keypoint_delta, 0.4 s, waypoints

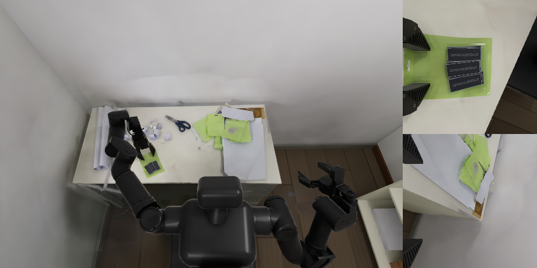R 491 1065 395, -31 58 76, 92 -1 38, 108. L -342 1264 542, 13 95 -27, -90 0 -43, 52. Camera 1278, -2 88 48, 100 2 0

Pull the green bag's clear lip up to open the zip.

L498499499523499509481499489
